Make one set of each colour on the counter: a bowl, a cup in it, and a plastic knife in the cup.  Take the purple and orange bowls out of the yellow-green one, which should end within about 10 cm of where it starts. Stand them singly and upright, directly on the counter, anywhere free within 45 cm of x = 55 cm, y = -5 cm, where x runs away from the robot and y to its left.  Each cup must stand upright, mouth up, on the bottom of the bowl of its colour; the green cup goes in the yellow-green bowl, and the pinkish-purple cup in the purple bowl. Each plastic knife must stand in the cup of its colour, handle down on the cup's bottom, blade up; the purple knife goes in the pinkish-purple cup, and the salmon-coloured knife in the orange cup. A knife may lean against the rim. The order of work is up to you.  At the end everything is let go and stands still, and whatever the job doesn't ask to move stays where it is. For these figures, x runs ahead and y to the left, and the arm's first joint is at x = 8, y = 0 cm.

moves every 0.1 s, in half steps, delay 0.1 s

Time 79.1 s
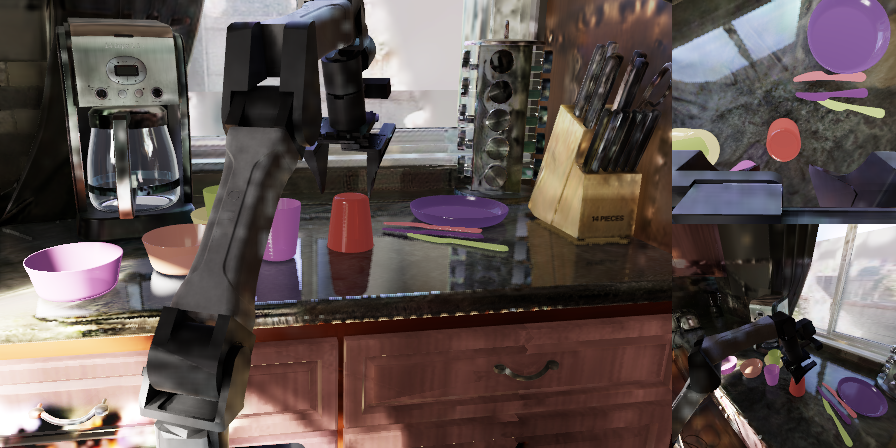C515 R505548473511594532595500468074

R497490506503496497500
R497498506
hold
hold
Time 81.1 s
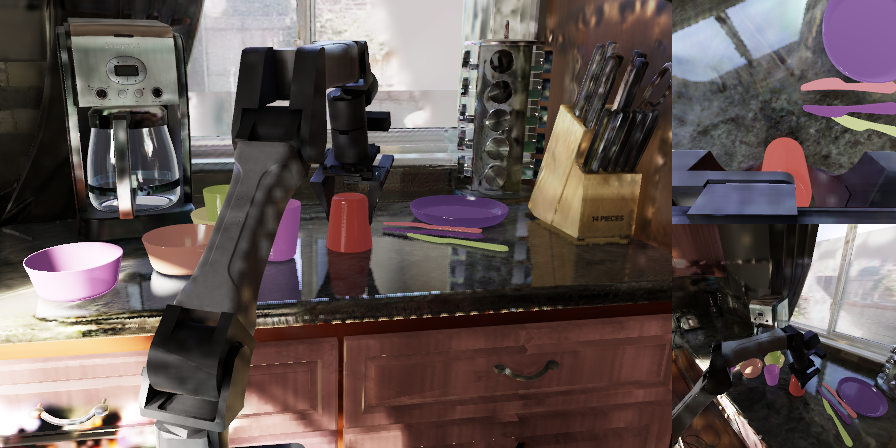C515 R507562481510594532596500471065

R498520491493502501500
R498520491493502501500
R498520491493500501500
R498498491496500501500
R498476491500500500500
R493442493509506486500
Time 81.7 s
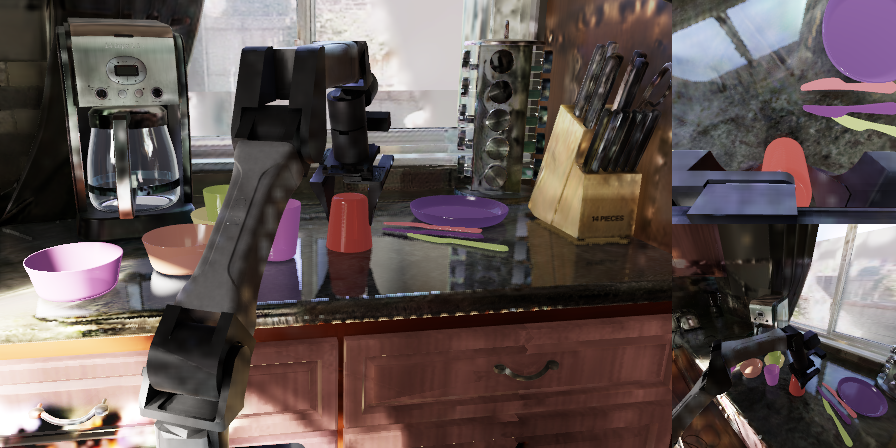C515 R507562481510595531596500471066

R493408501520510471507
R486388494531518455500
R484368482542526442500
R486360456548536440500
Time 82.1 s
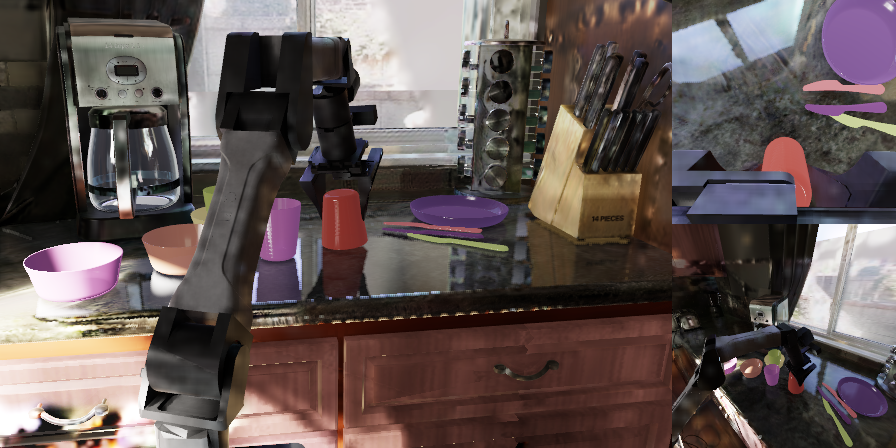C515 R503559481521591535595490470066

R495362436553544440500
R503388418556548446500
R509410407557550450500
R514438397558552457500
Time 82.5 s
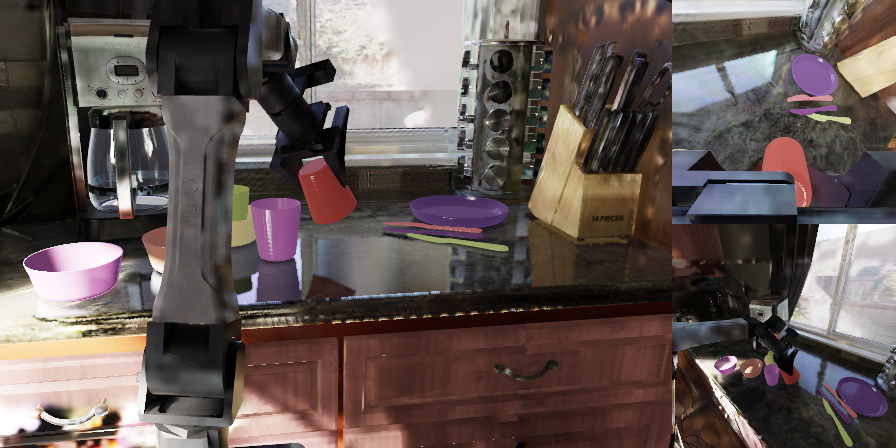C515 R497546475550569552585475453066

R515456393561552463500
R518480390561552468500
R520500389559550473500
R526522389558548477500
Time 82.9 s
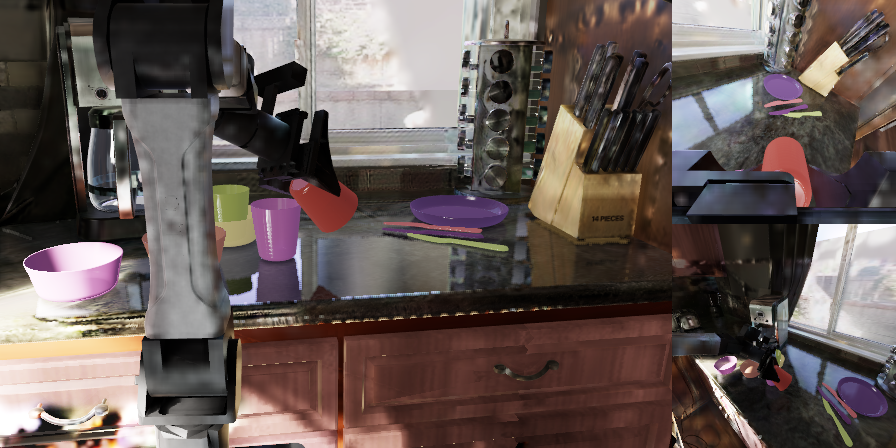C515 R496547461571542557568478430066

R527534388554546482500
R521544396539538489500
R513548411529530493500
R501524442526522495500
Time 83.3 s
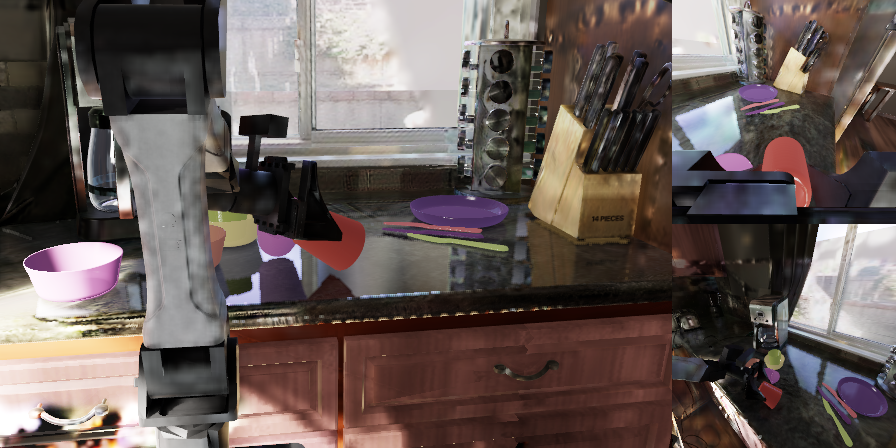C515 R498557446584521550553491416066

R493522457514514498500
R487524466504510499500
R487524471503508500500
R485522475503506500500
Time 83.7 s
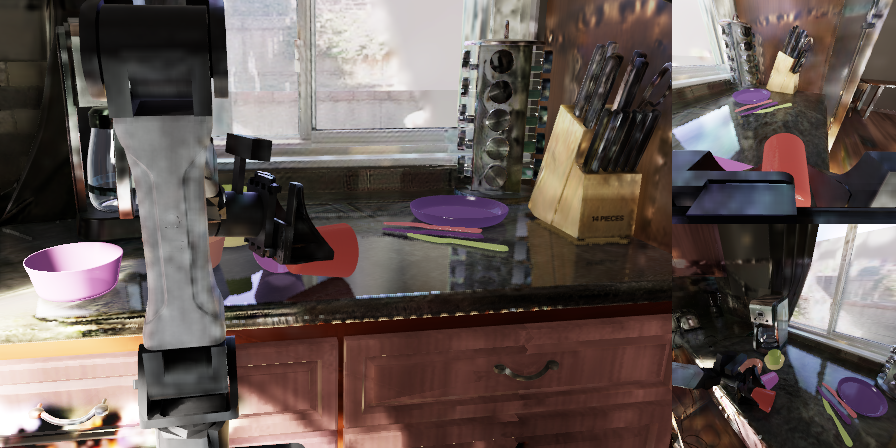C515 R496561441587516547548496413066

R485518478506506500500
R492508486507506502500
R496508490
R499508493
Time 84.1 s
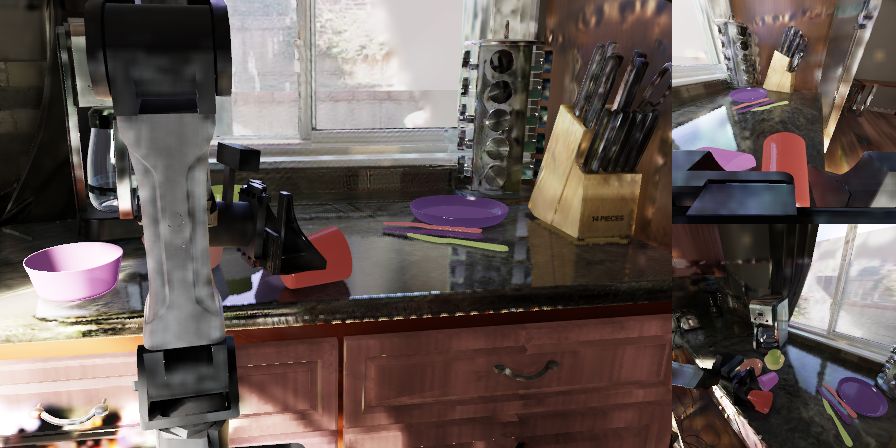C515 R494562439588514545546497411066

R499508496
R499508496499498501514
R499508496499498501509
R497508497499498501507
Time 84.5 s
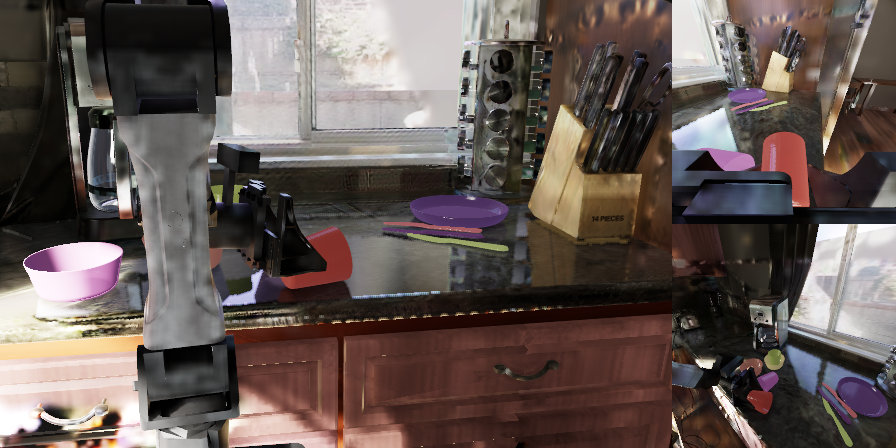C515 R494564438588515544545497411072

R497492506
R498488507507500502500
R500488506507500502500
R500486506501500510500
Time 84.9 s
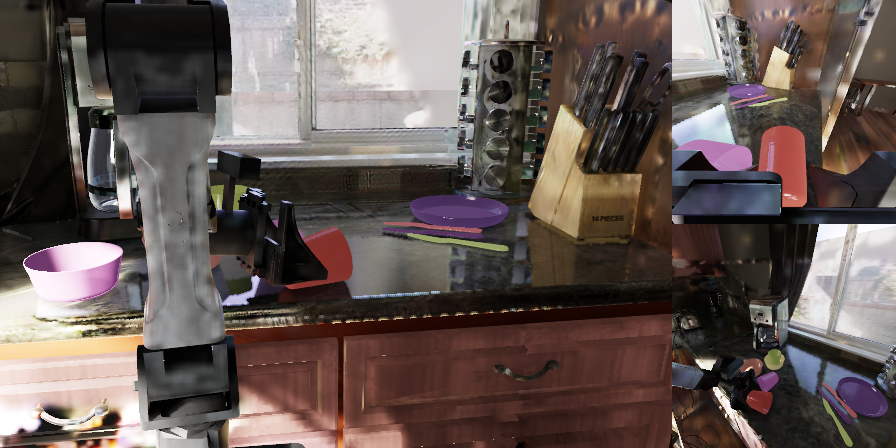C515 R494565437588516545546496411075

R500484506497500517500
R497472517500500530500
R494456532511504541500
R493454534508506555500
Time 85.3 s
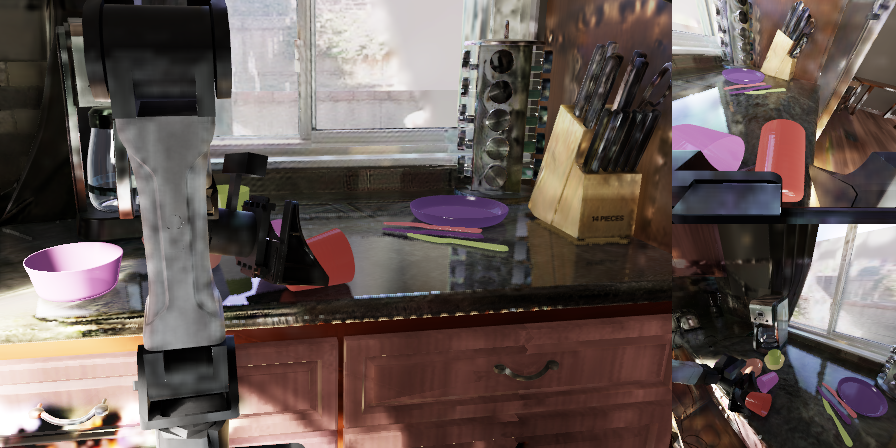C515 R494567434587528542547484413075

R492458532500506565500
R490462536494506576500
R486466540487504583500
R484480539480502587500
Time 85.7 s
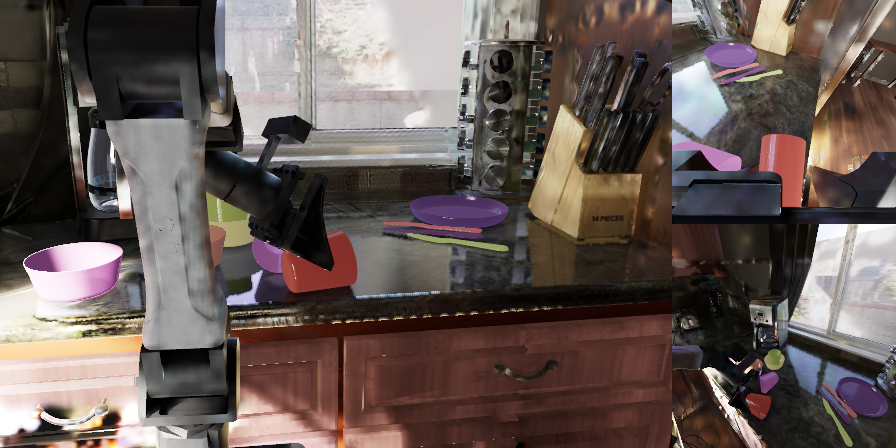C515 R496561434576557531544488411075

R480494535477498590500
R480498532475498591500
R482498530477496592500
R487498533478494588500
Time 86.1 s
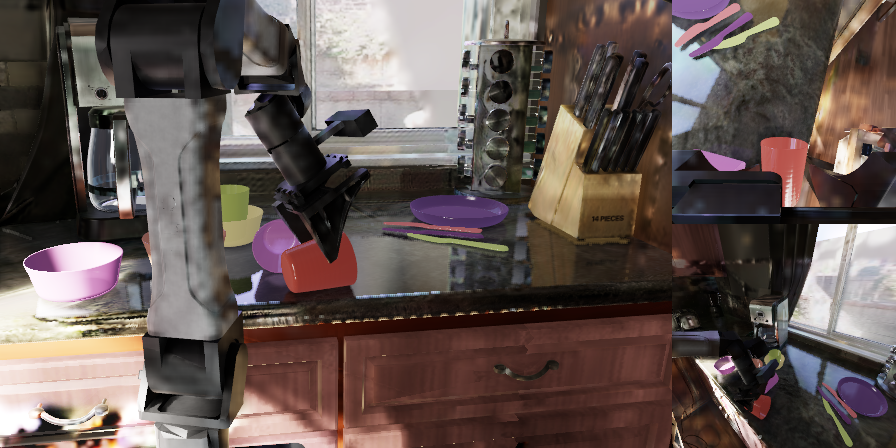C515 R496560435545589511542490410075

R489500532478492588500
R492500532484492574500
R496498534492492562500
R495494527500492538500
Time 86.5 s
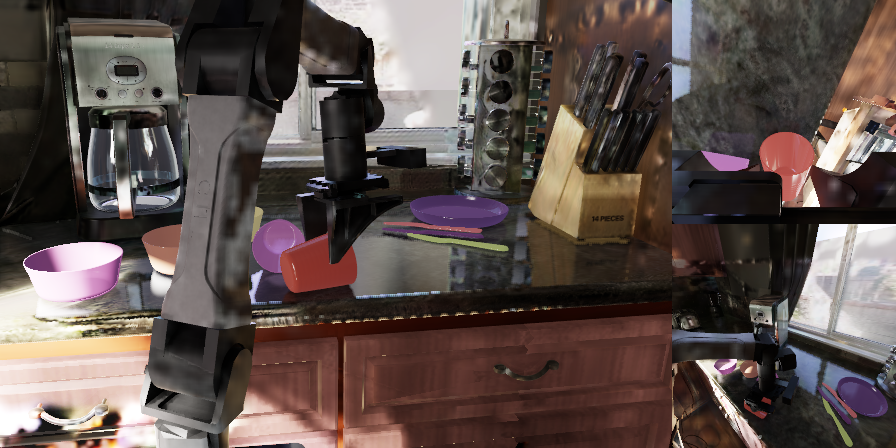C515 R496561436503600493543492410075

R500492524508494520500
R502490517508494509500
R507490513506496503500
R511494509
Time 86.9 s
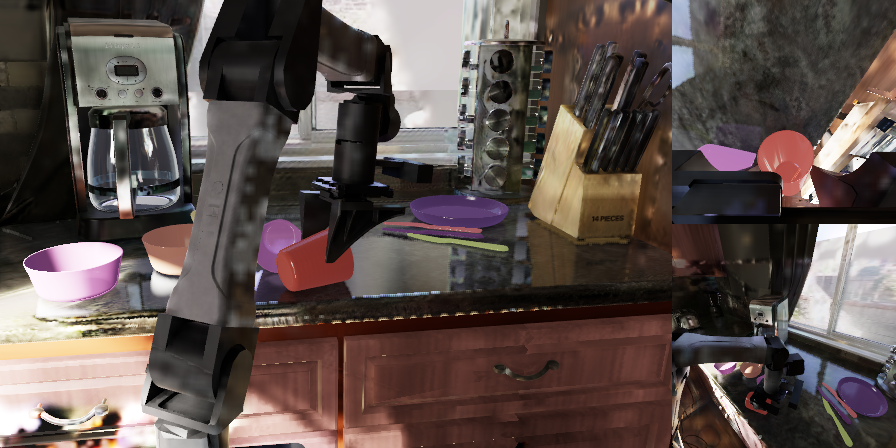C515 R495561438491599492545497411075

R512496508
R510498505
R508500503
R504500502
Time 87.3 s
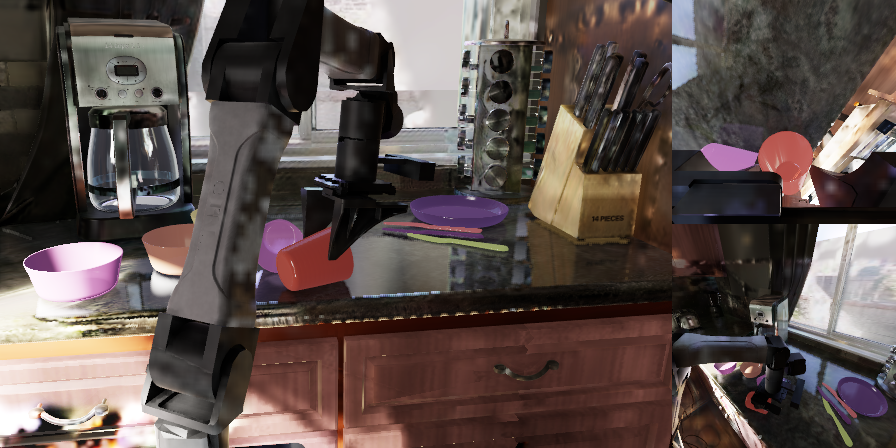C515 R496560439490599494546499411075

hold
hold
hold
R500500500500500500495
R500500500500500500495
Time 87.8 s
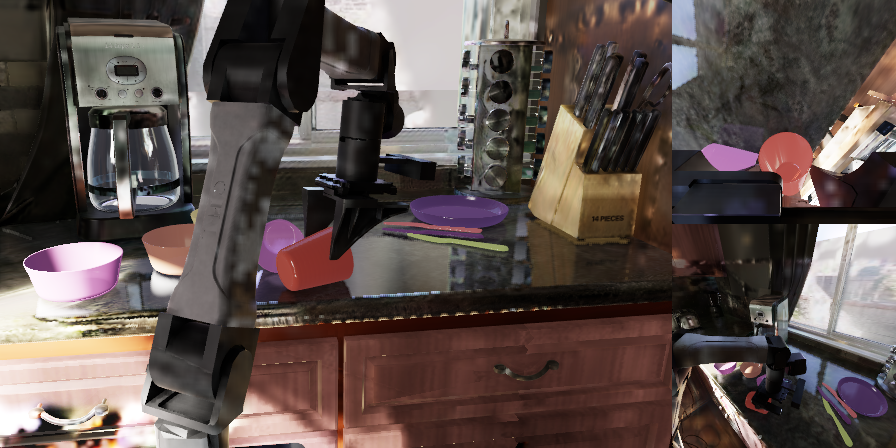C515 R496560440490599494546499411073

R500500500500500500490
R500500500500500500495
R500500500500500500490
R500500500500500500495
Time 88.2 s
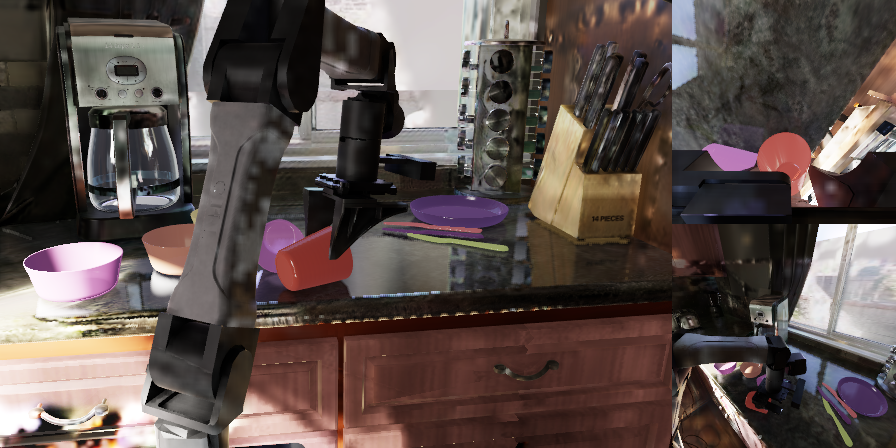C515 R496560440490599494546499411068

R500500500500500500495
R500476500509500483495
R501450501518500470505
R501400501533502464500
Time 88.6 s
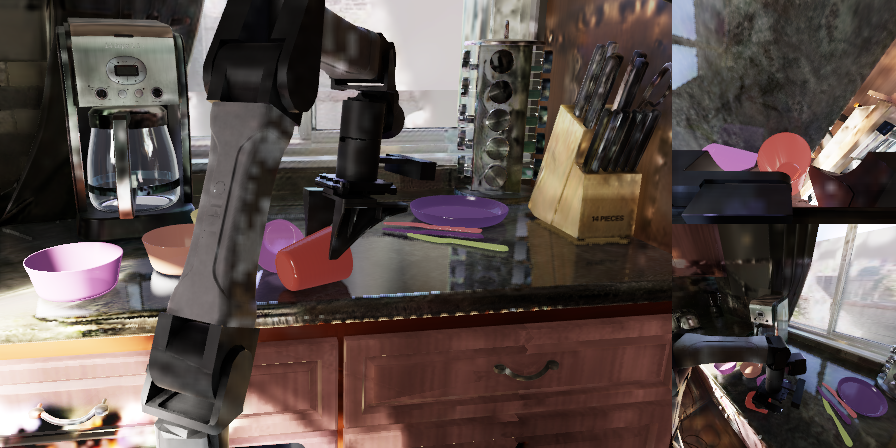C515 R496560440492600495546499411068

R500356503547502462500
R482336495555490465500
R462334491559478470500
R430360477555458471500
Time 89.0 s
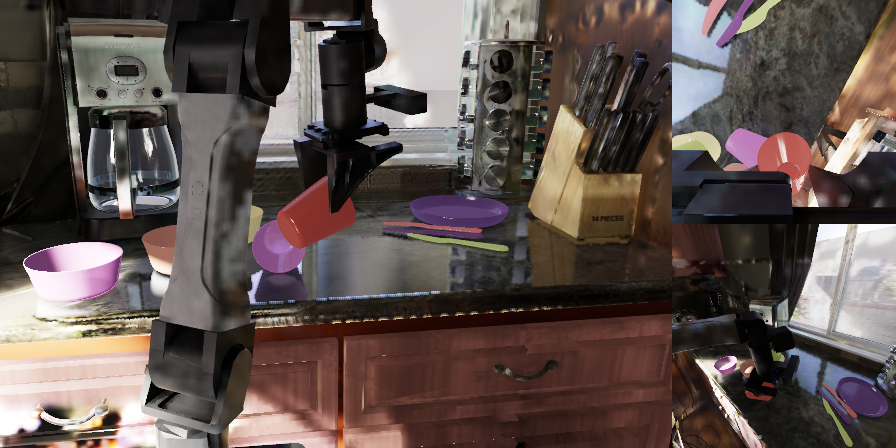C515 R495541441508598518549512414068

R415386473551444472500
R411426484548434472500
R414466490542432472500
R417506514539434472500
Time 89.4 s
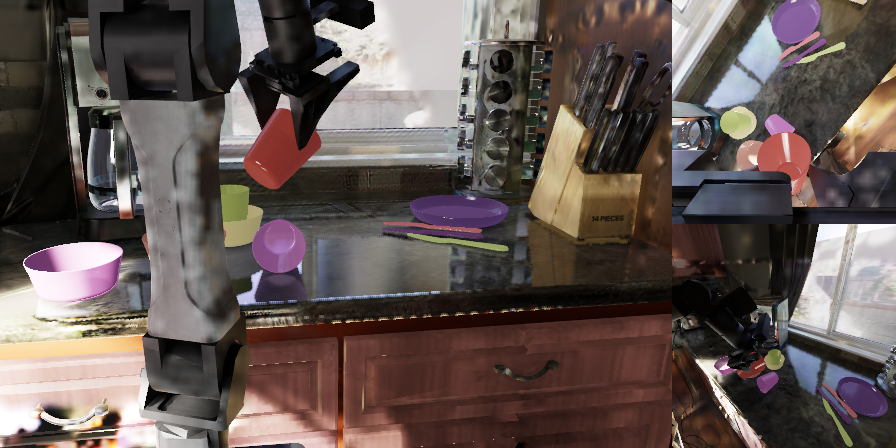C515 R482521440513585552574527438068

R415526529541434473500
R414540539543438473500
R412550538543440473500
R411556528542446475500
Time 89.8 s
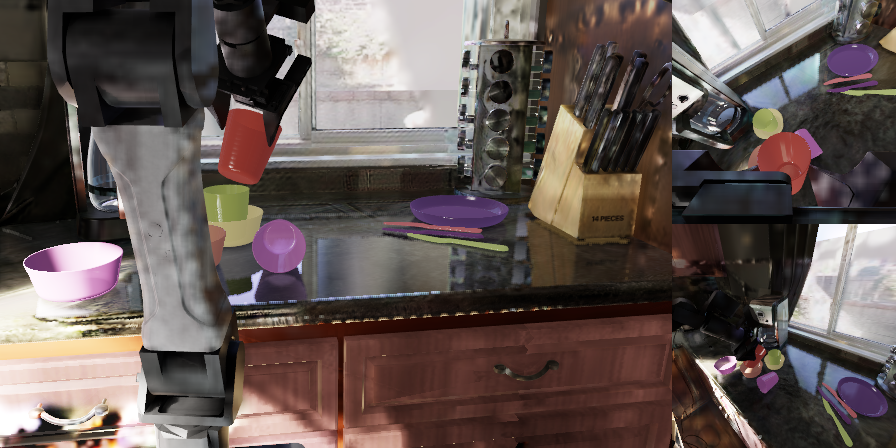C515 R469523450502564577593527475068

R413560518541450476500
R414562504543456479500
R417562493542458480500
R429560479536464483500
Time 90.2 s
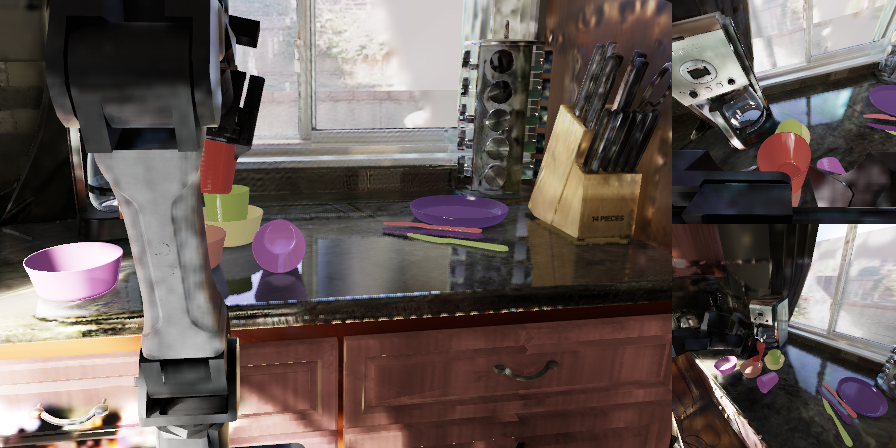C515 R455530458486539591598519507068

R439554472532470484500
R463538472520480489500
R481524474507488493500
R492508480503494497500
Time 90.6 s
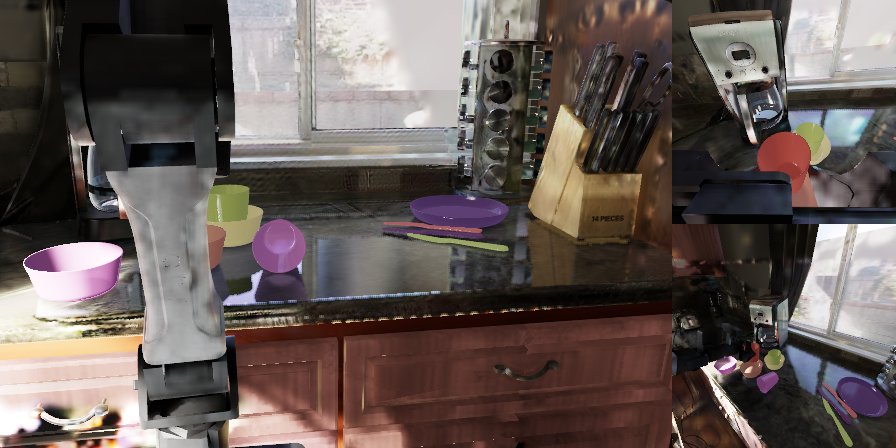C515 R446537457475526593597510523068

R492502483
R492502483
R494504484
R495504488
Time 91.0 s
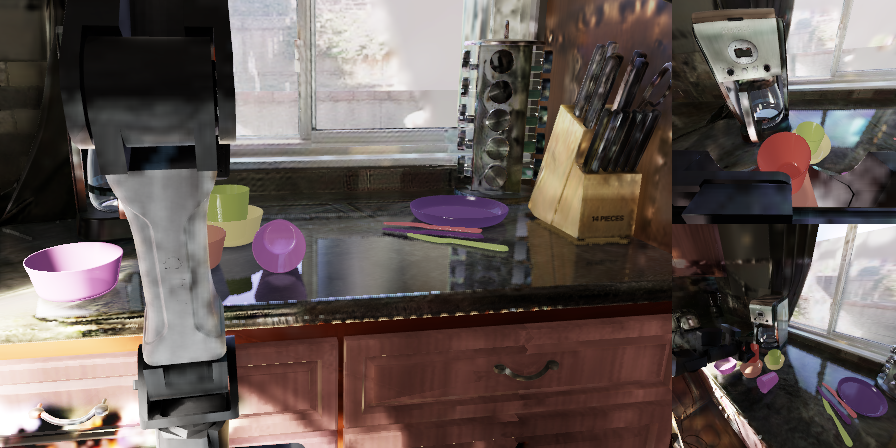C515 R446538456475525593597509524068

R496504493
R496504496
hold
hold
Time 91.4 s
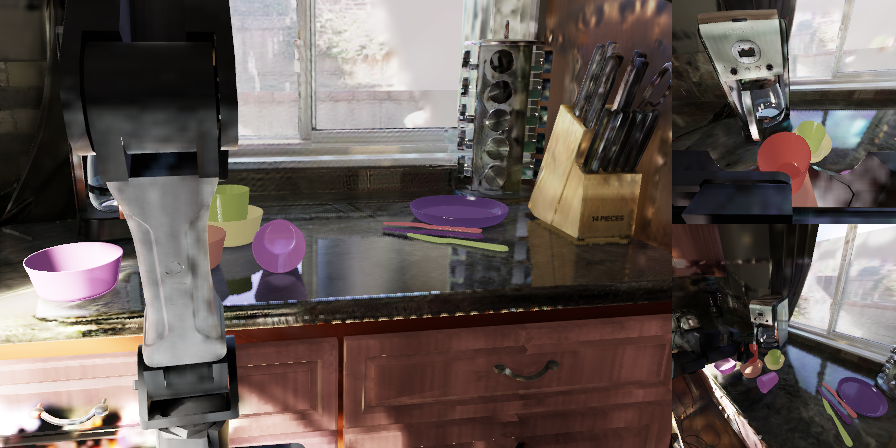C515 R446538455474525593597509525068

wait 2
R500518500499500501490
R500536500
R500558497494500503490
R500572497491500502490
